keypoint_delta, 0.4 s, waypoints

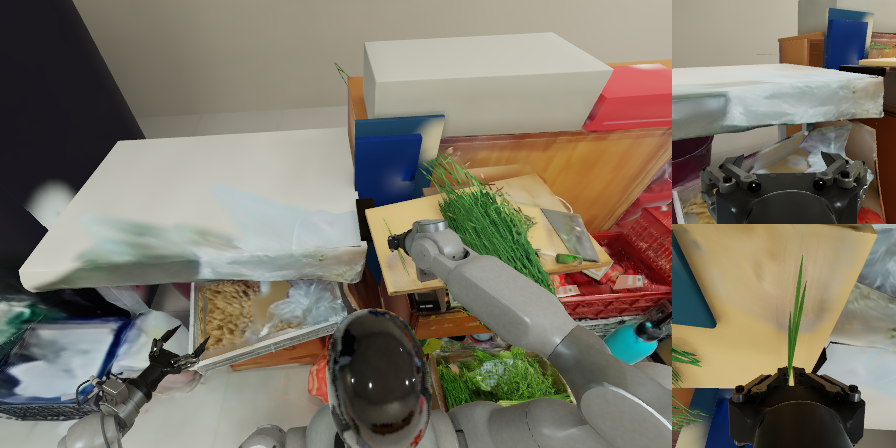R 145 707 619, -14 69 71, -98 3 -22, 6. L -420 832 400, 35 25 90, 93 -1 -36, 97. Camera 1527, -2 72 69, 100 3 0

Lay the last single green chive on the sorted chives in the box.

R533494451437473508451476497
